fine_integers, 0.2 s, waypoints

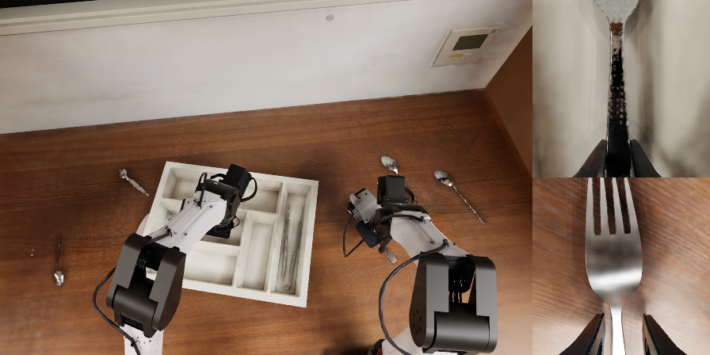R 326 -310 16, 22 -5 -97, 43 -89 14, 25. L 385 99 19, 15 22 -97, 96 -26 9, 14. Camera 59 -16 917, 45 -3 -89, -10 -99 -2
32591,-30991,1595,29446,6905,3056,2451,38505,9935,1851,-23986,-18591,-3847,1381

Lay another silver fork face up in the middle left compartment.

31819,-30686,833,29537,7197,2852,1832,38441,9921,1807,-24027,-18578,-3783,984
